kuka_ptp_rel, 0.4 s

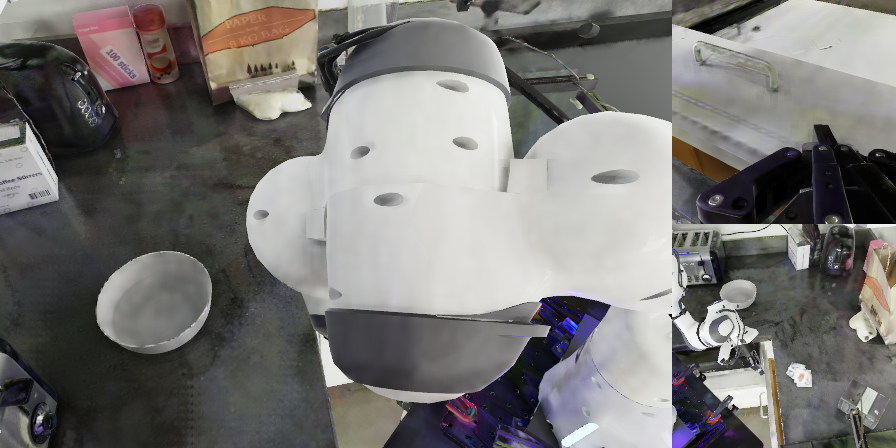R joints 59 57 -40 -142 7 174 55, 403 -69 -77, 0 -57 -82, 56 68 -47, 0. Camera 115 420 715, 40 -52 -75, -80 -61 0

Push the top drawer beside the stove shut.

PTP_REL {A1 -0.01, A2 6.03, A3 -1.03, A4 3.54, A5 2.30, A6 1.55, A7 3.25}
GRIP(0.3)
